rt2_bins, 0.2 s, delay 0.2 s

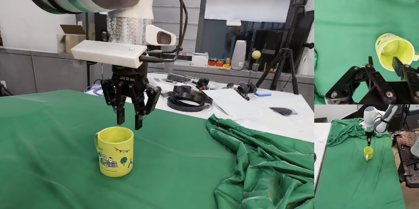R 470 -58 143, 0 0 -100, 1 100 0, 44. Camera 109 -282 343, 86 38 -34, 42 -90 6

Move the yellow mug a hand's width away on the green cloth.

0 130 128 107 128 128 128 128
